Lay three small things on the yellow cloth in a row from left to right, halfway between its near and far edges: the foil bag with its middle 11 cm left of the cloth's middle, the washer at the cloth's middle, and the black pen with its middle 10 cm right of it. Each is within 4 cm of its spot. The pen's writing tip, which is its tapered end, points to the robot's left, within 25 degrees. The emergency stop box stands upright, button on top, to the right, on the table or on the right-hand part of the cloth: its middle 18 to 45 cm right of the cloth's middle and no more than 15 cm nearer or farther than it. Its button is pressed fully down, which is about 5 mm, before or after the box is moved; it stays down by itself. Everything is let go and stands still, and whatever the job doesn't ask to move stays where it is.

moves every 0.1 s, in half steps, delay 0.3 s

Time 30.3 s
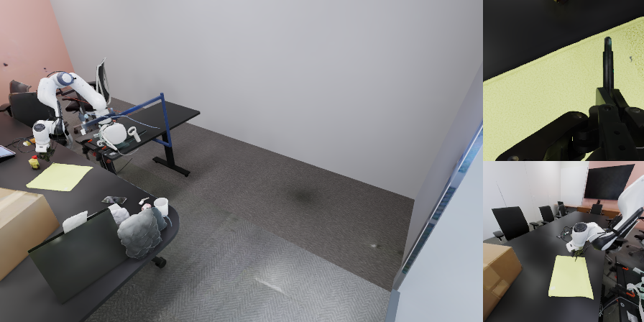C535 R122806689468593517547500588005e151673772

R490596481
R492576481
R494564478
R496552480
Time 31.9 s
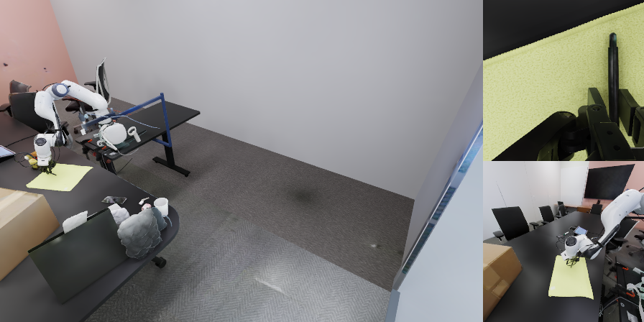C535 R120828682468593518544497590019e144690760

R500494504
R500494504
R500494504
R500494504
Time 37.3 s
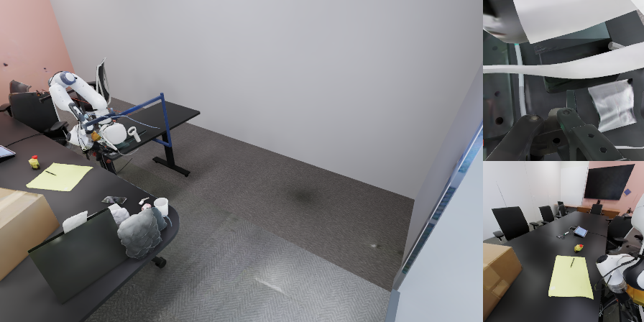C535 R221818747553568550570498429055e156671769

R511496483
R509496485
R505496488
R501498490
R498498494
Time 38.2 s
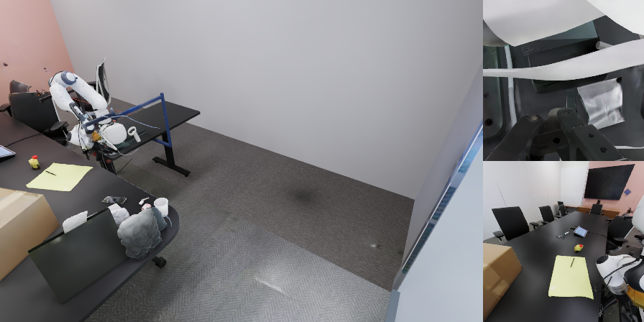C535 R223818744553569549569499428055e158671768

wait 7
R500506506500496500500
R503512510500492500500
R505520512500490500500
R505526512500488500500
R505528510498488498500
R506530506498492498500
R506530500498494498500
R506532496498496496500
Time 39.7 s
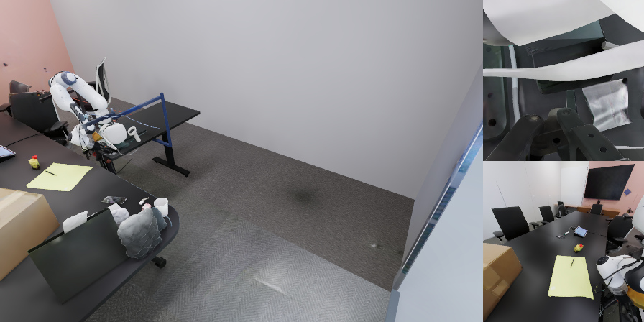C535 R223819746551569551571500429055e158671768

R508528493496496496500
R509526491496496496500
R509522491496496498500
R507520491496496498500
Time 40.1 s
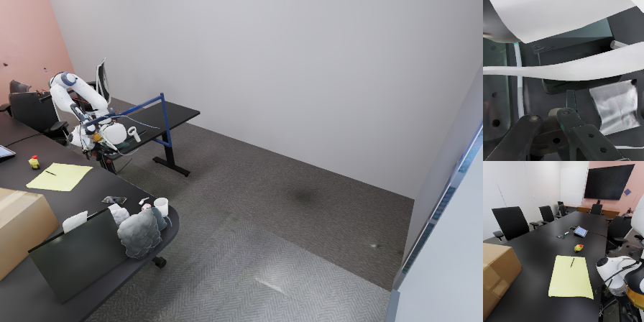C535 R222820747550569552572501430055e158672766

R507520491494496498492
R508520493496496498492
R508516495496496498491
R506512496
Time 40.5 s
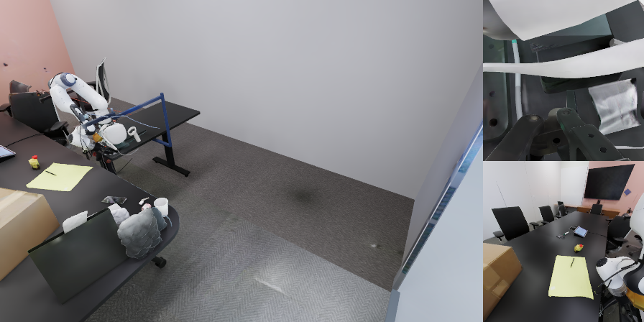C535 R223821747551568552572500430054e158673765

R504506498500500498494
hold
R500502500500500500492
R500498500
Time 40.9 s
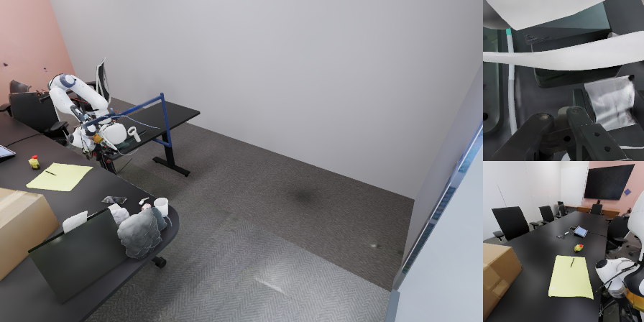C535 R224823746550569552573499432044e157675764

hold
hold
R496490496
R494480494
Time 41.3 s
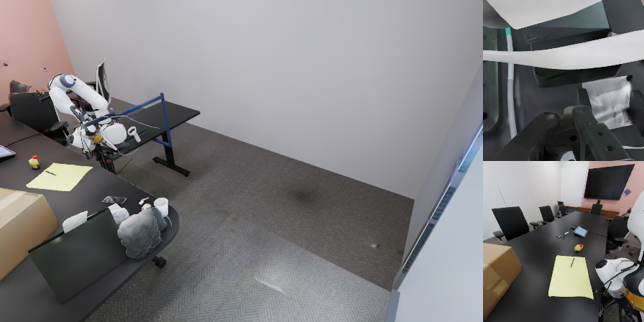C535 R224823746550569552573499432037e157675764

R487474489
R483468485
R483468491
R486470497
R488472505
R491474507
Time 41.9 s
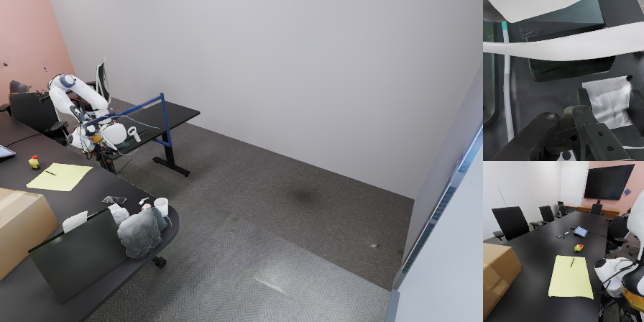C535 R223822744551569551573498431037e156675764

R491476509
R491476509
R491478507
R492484507
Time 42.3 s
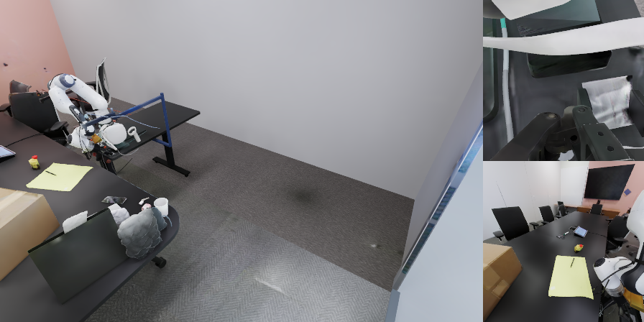C535 R223822743551569551573498431037e156675765

R496492506
R500498506
R504500504
R504502502
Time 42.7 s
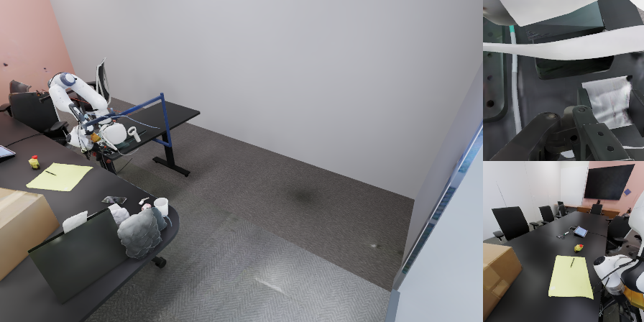C535 R221819743550569552573499432037e157673766

R504502498
R504502496
R502502496
R502502496
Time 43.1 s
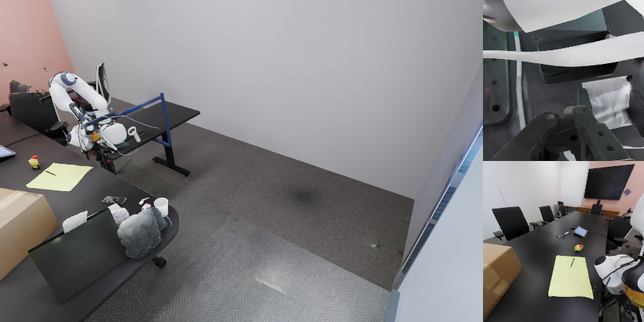C535 R221819744550569553573499432037e158672767

R502502496
R502504496
R502504496
R502504496
R502504496
R502502496
R502502498
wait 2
R495498492
R491494487
R473484468
R458474455
R434468431500500502500
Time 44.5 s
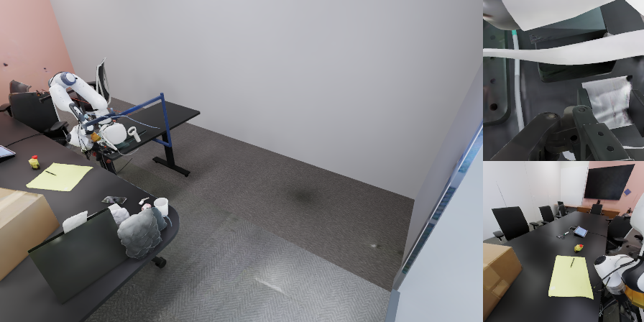C535 R221819744550569552573498432037e158672767

R417464410498498504500
R405472395495496508500
R401478385491492515500
R402486381485492519500
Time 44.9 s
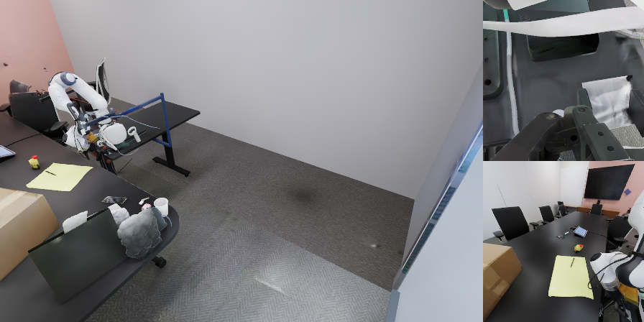C535 R217816735551570550572497430037e157672767

R408494381484490523500
R414498380482490527500
R416500378482492529500
R416504376484494529500
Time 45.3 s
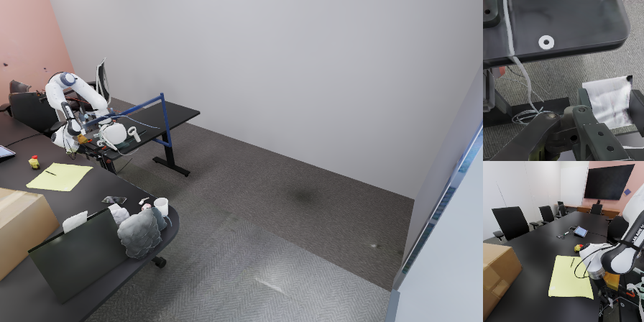C535 R204813716547577543572495431037e157672767

R416508372486496527500
R414516370490498521500
R414524370495498516500
R414536378501500510500
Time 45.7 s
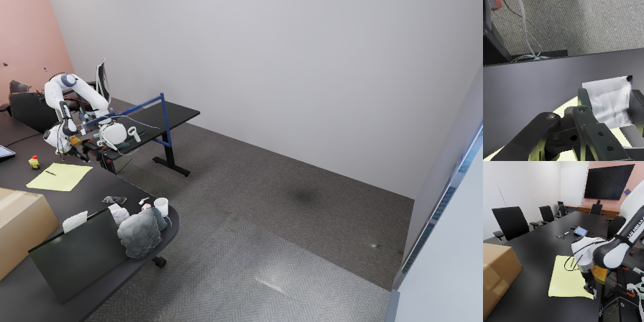C535 R192811697535587534576496435037e159673764

R417544384507502508500
R426550400508502505500
R433552411508500503500
R447556434508500503500
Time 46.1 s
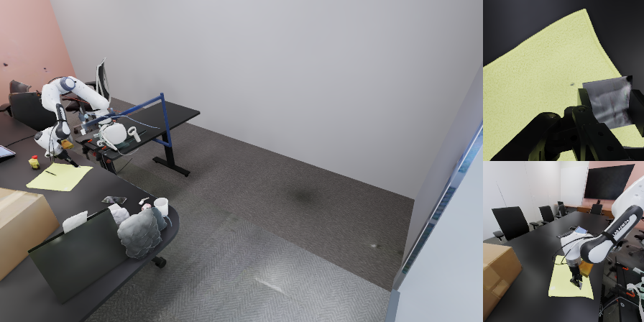C535 R181811678528592528577496436037e158680758

R458558453508498503500
R468560472508498503500
R475560486506498506500
R478554496506498506500
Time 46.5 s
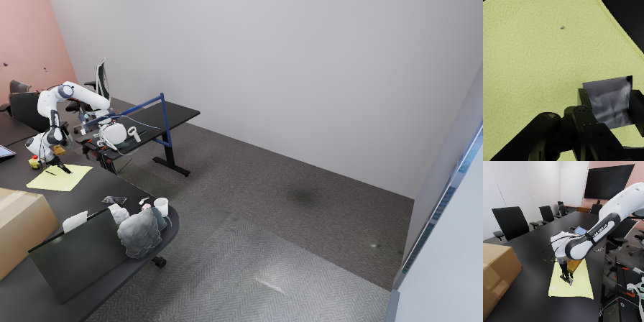C535 R173816665529592528576496435037e156692750

R480546504506496506500
R480534504506496506500
R480524506504496506500
R480518506504498506504
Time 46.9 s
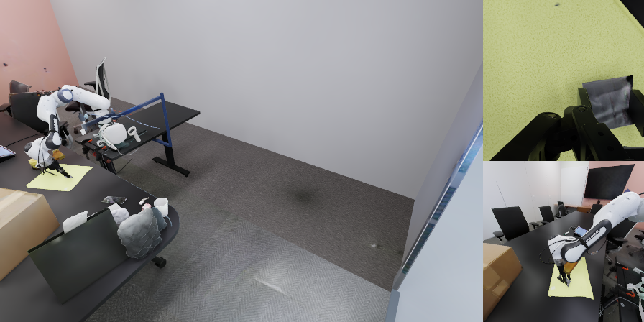C535 R172822662529591529576496435037e155698747

R481516508504498506500
R481516508504498506512
R481516510504496506509
R485516507504498506507
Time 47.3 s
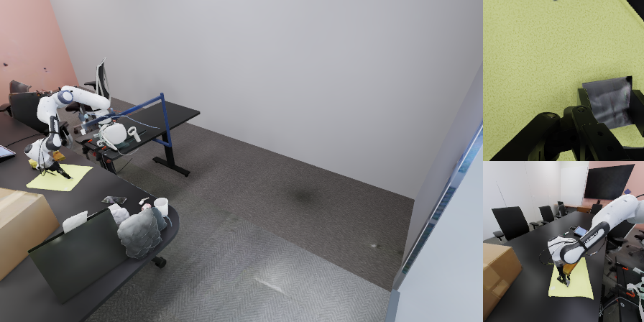C535 R172824662530591529576496435039e155700746

R491510507504498504500
R496506502
hold
hold
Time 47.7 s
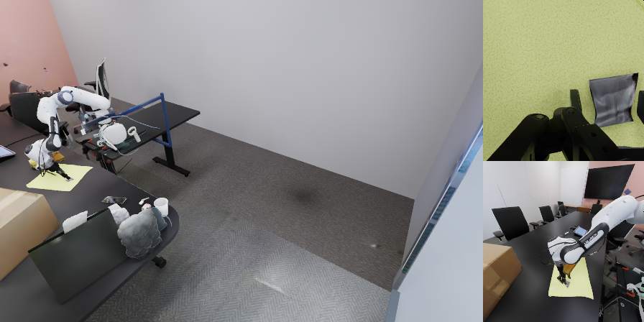C535 R170826662527591530577498436050e155701746

hold
hold
hold
hold
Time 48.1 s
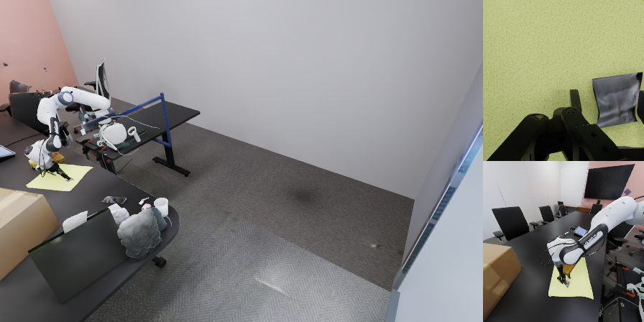C535 R170826662527591531577499436050e155702745

R500488502
R500478502
R502448506
R505420512
R519410539502498498500
R533410568506498496500
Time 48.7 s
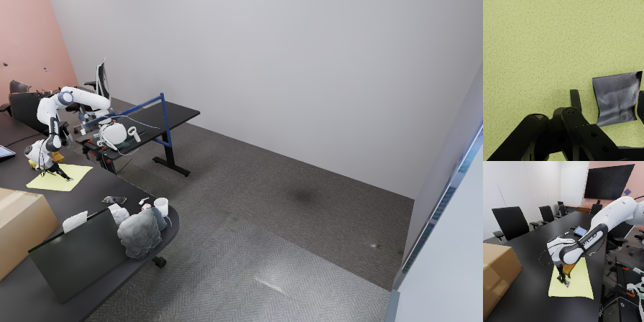C535 R169826662526591532577500436050e155702745

R553434614511494491494
R568454649517490487494
R578468674525484480491
R583474684528480476495
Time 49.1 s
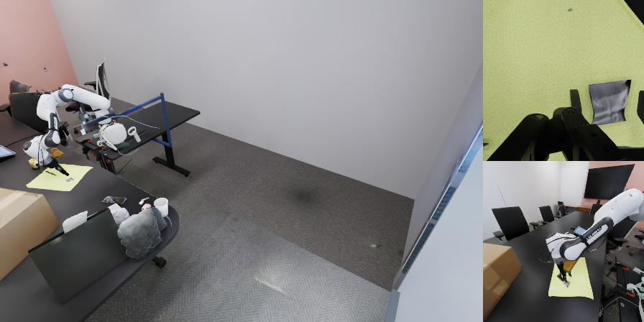C535 R171816665525591533578501438049e156696748

R583474686528478472491
R583472682528478470500
R580476680524480472492
R580478678520484474500
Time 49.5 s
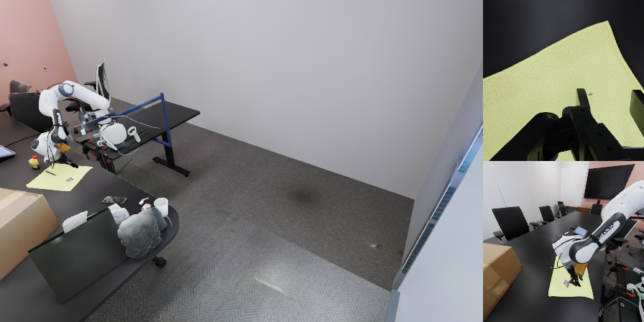C535 R181813686528583548583504444039e156688753

R578490674511490481500
R578498672505494486500
R568508655497498490500
R561514642494500494500
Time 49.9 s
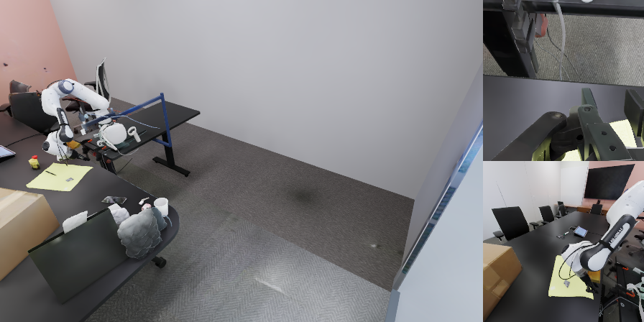C535 R193813710532571562588501453030e156683756

R549512618492502497500
R540510599492502499500
R528504570492504499500
R520500551492504499500
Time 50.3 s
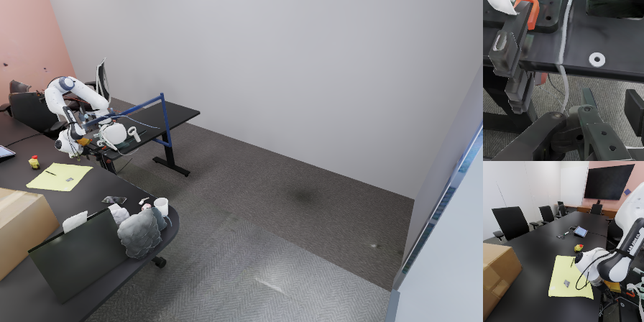C535 R203816731533567566590499456030e157678760

R512494529492504497500
R507490517492504497500
R505490510492504497500
R505488508494504496500
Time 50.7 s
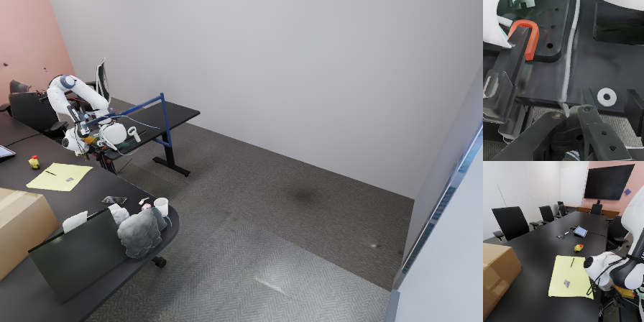C535 R207819741533567566590499456030e158676762

R505488508494504496500
R505488508494504496500
R503490508494502498500
R500494506
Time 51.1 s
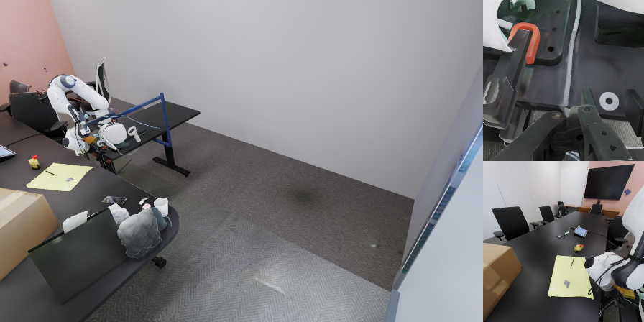C535 R208819742533568566590499456030e158675763

R500496504
hold
hold
hold
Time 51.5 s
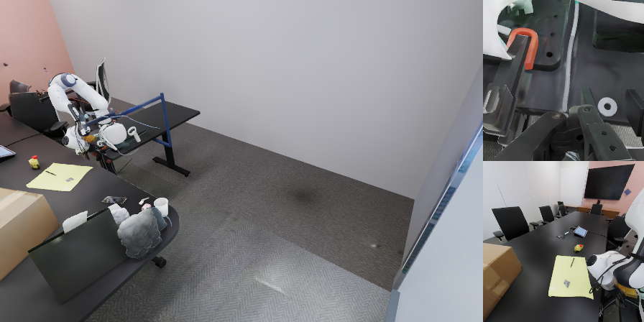C535 R208818743534569564589497455030e159673765

R502502496
R502502496
R502502496
R502502496
R502502496
R502502496
R502502498
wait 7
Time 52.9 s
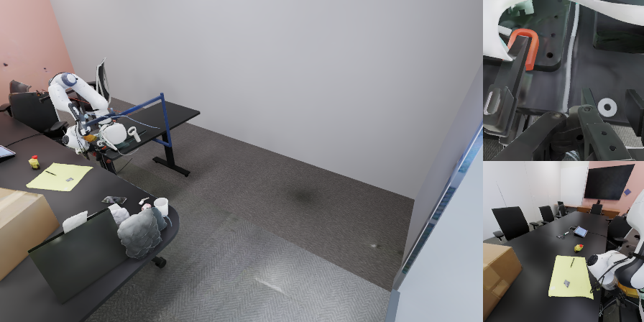C535 R208817743534570563589497455030e159672765

hold
hold
hold
R500506504500504500500
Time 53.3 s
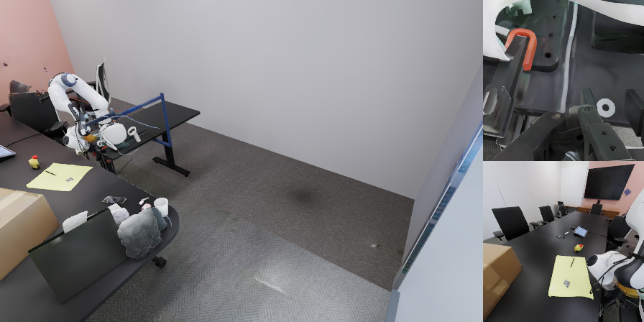C535 R208818743535569563589497455030e159673765

R504514506500510500500
R509522507500512500500
R511526507500514500500
R509528509500512502500
R509526507500510502500
R506522506500506502500
R504520504
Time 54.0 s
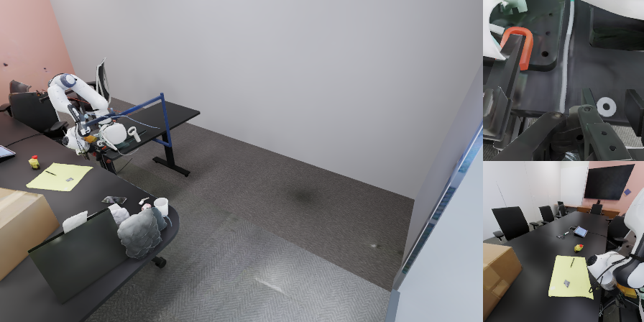C535 R209820743537569562588496452030e158674764

R502516502
R502514500
R500510500
R500508500
